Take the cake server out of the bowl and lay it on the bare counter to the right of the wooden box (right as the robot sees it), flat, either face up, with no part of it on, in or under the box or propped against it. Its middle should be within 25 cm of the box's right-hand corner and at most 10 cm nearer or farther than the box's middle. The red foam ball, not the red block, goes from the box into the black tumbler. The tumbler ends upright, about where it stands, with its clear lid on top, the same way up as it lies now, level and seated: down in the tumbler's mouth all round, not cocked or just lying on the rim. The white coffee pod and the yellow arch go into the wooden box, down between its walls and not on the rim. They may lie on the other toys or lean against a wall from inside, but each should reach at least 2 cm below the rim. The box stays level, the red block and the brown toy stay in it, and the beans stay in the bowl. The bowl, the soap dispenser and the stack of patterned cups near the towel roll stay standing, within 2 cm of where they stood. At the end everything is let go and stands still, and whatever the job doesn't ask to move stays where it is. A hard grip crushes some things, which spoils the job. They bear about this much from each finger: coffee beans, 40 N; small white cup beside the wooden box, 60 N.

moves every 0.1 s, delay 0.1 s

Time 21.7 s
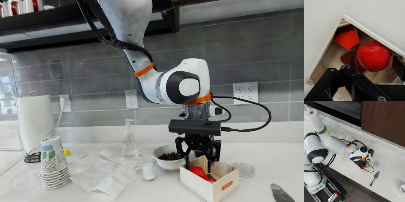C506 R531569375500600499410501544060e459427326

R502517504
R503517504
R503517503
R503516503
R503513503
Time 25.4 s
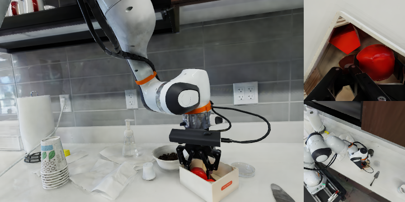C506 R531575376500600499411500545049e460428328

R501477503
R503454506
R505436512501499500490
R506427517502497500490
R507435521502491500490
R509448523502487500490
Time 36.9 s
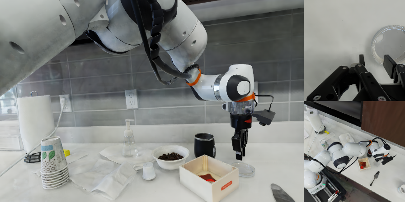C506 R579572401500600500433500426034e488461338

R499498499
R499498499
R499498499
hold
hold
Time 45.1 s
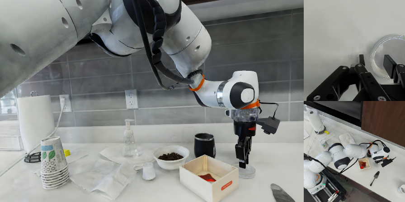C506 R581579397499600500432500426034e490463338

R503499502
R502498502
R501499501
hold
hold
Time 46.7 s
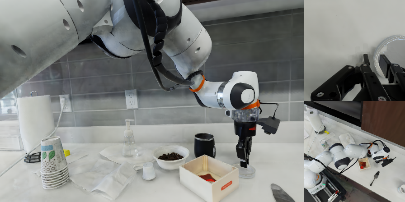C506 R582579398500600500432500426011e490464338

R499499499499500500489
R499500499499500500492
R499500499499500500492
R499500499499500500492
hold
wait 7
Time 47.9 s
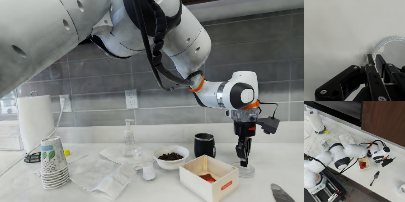C506 R581578398500600500433500426008e490462338

R500475499
R500451499
R499428500
R497413499
R491414502
R485422505
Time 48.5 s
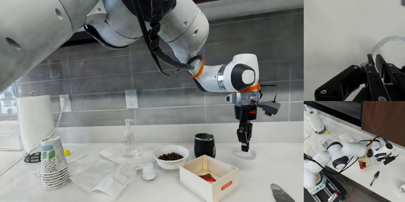C506 R583557398501600500433500426008e487456336

R474449513
R466473521
R460491526
R467500518
R466501518
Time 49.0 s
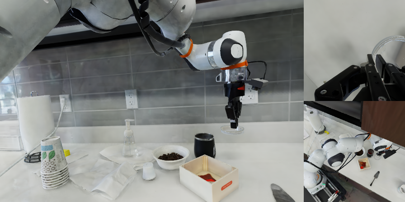C506 R572544408500600499433499426008e480448336

R467499518
R466497519
R467496520
R471499517
R477503513
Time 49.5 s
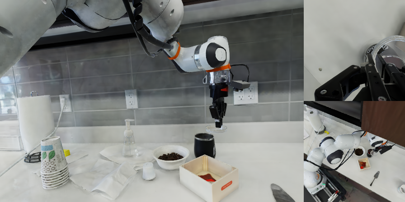C506 R562544415499600498433498426008e477447339

R482505509
R486506507
R489505506503500499492
R490504506503500499492
R491503507503500499492
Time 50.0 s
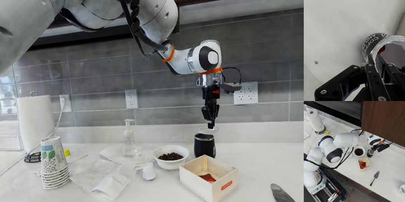C506 R557546418498600497433497426008e475446340

R490503507503501498492
R490503508503501498492
R492502506503500498492
R494501504
R497500502
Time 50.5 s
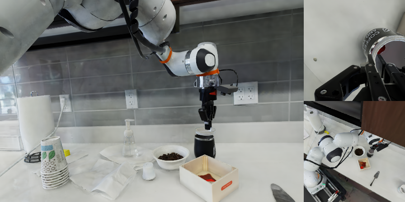C506 R555547420499600498433498426008e474446340

R498499501
R498499501
R497498500
R497498499
R498498499
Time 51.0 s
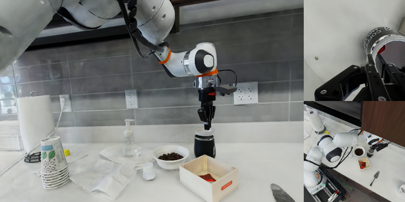C506 R555547420500600500433500426008e474445340

hold
hold
hold
R501502501
R501501501
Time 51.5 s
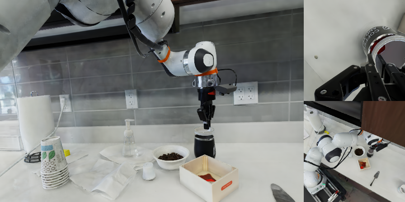C506 R554547420500600500433500426008e474444339

hold
R501502502
R502503503
R502505504
R503507504
R503509504
R504511504
R504511504
R503512503
R502510502
R501508501
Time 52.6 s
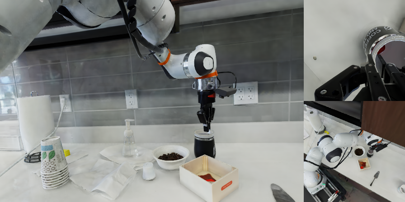C506 R554550420500600500433500426008e474445340

R501506501
R501504501
R501503501
R501503500
R501503500
R501503500
R501503501
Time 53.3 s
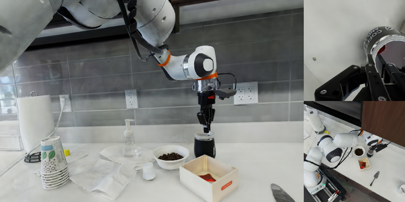C506 R554551420500600500433500426008e474446340

R501502501
hold
hold
hold
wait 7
R500499500500501501520
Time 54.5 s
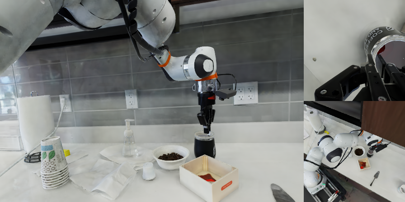C506 R555552420500600500433501426008e474446340

R500499500500501501520
R500499500499500501519
R499499499499500501510
R490483498499499501528
R482466496499499501527
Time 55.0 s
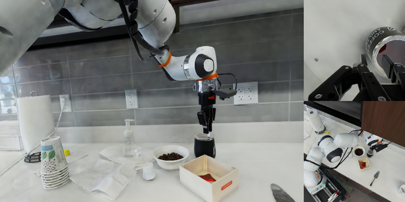C506 R555550421501600500433501426035e473445339

R467466494500497502524
R454470491500496502515
R443480487500495502505
R450489485500496502500
R449493483500496501500
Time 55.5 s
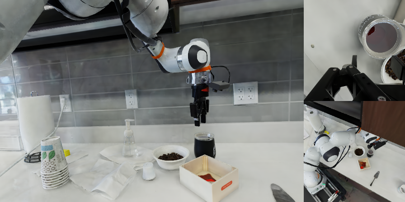C506 R543542421498600500436499423055e468438336

R449494483501496501500
R446494483501496500500
R454494485502496500500
R453493485502496499500
R451493485502496499500
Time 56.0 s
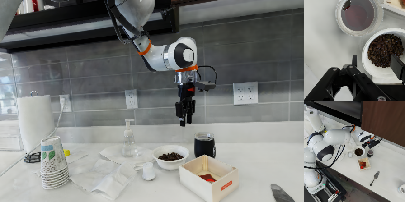C506 R529541419496600500439497421054e462432332

R447494484502496500500
R455494485502496499500
R454494485502496499500
R452494484502496500500
R447494484502496500500
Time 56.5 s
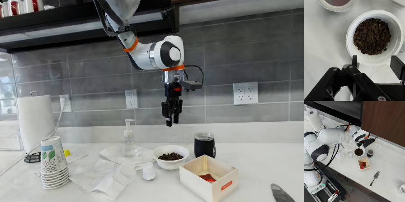C506 R515540417494600500443497418054e456426327

R455495485503497500500
R454494485503497500500
R452494485503496500500
R447495484503496500500
R455495486503497500500
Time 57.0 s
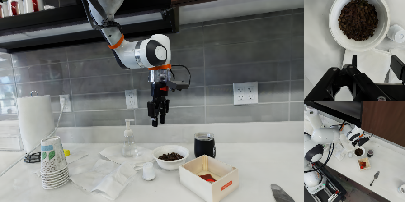C506 R498538414492600501448496415054e449421321

R454496486503497500500
R453496486503496500500
R448496486503496500500
R457497487503497500500
R456498488503497500500
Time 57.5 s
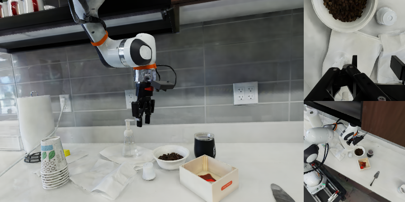C506 R482537413491600501452496412054e444419316

R454498489503496500500
R450500491503496500500
R460500491503497500500
R459501493503497500500
R458502495503497500500
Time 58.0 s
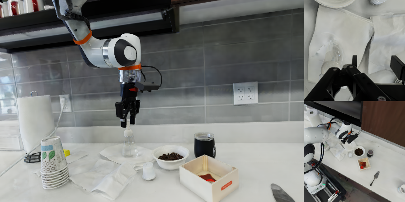C506 R469537413489599501456496410054e440417312

R452503497504496500500
R463503496503497500500
R462504498503497500500
R461505500503497500500
R456507503503496501500
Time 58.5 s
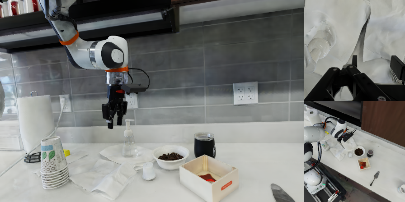C506 R454538415487599502461497408054e437417312

R465507501503497500500
R465509504503497500500
R465512508502497500500
R459515513502496501500
R466514511502497501500
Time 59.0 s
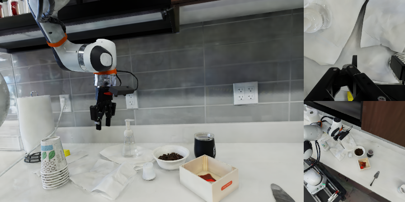C506 R441539418487599503465498406054e435417313

R465514515502497501500
R465514518502497501500
R461515521502496501500
R467513518502497501500
R466514519502497501500
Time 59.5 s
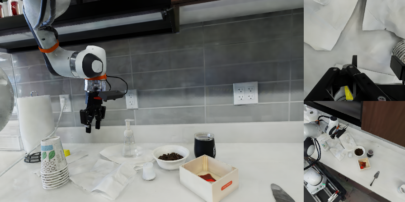C506 R427543425484599503469499405054e435419320

R466515521502497500500
R462516524502497500500
R469514519
R468515521
R468516522
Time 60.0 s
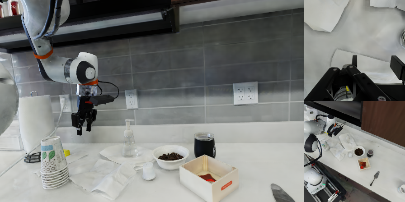C506 R416547431482598504471498404054e434423328

R464516526501498499500
R470514521
R470515523
R469516524
R465517527
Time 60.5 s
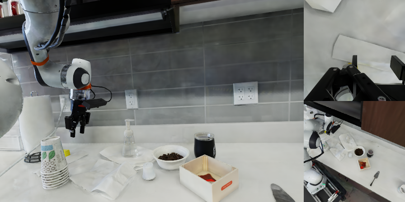C506 R404551439482598503472498404054e432428336

R470514522
R468516523
R468517525
R466517526502499498500
R471515522
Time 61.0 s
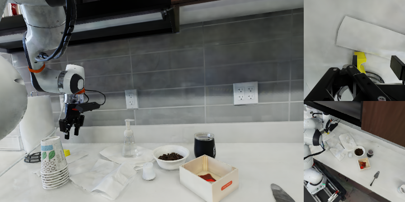C506 R392556448482598504472498404054e430434344

R476519517
R483520512
R487520509501499498500
R489519508502499498500
R490516507502499498500
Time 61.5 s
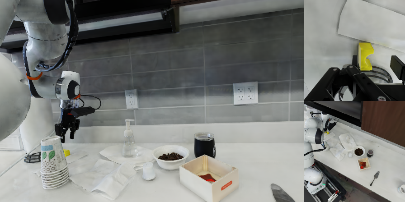C506 R385562452481598503472497404054e427440350

R491513506503498497500
R492510505503498497500
R492509504503499498500
R493509504502499498500
R493509504502499498500
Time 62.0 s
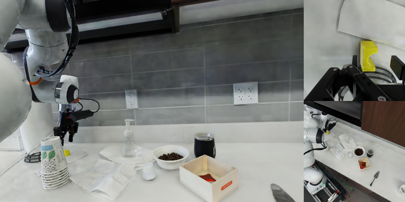C506 R382566453481598503472497404054e426443353

R495507503502499498500
R496505502503499497500
R498503502503498497500
R498502501503498497500
R499501501502499498500
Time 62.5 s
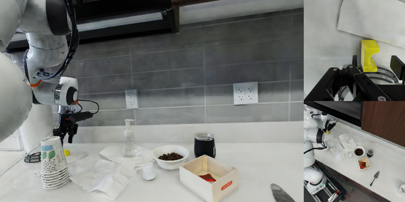C506 R381567454482598503472497404054e425445354

R499502501502499498500
hold
hold
hold
hold
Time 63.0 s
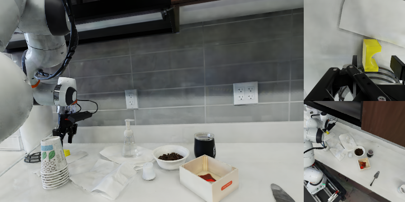C506 R381568454483599504473500404054e425445354

R501500498
R502500498
R501499498
R501499498
R500499498
R500499498
R499507499
R499514500
R498519501500499500500
R497521502
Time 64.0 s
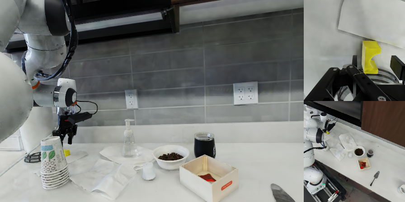C506 R381571453484599504473500404054e424446355

R497517503
R497514503
R497511503
R497511503
R497511502
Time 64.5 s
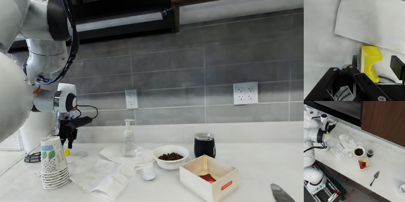C506 R381575453483599504473499404054e424448356

R497512502
R498511501
R498508502
R499505502
R499503503
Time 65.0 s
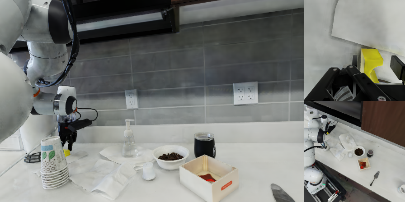C506 R380578452483599504473499404054e424449357

R499502503
R499502503
R499502503
R499502503
R499502503
R499501503
R499501503
R499500502
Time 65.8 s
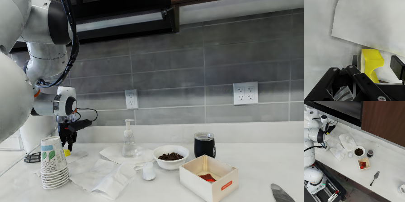C506 R380578453484599504474500404054e424450357

hold
hold
R500500499500500500460
R500500499500500500460
R500500499500500500460
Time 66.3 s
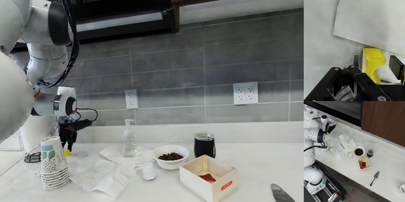C506 R380578453483599505474500404041e424450358

R500500499500500500460
R500500499500500500468
R501500499500500500471
R501500499500500500471
R501500499500500500471
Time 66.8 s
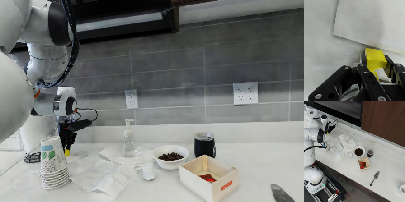C506 R380578454484599505474500404028e424448356

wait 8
R508477497
R516455494
R528440488500501500490
R537432479499502500490
R541444469498505501490
R541459461497507501490
R539474457496508502490
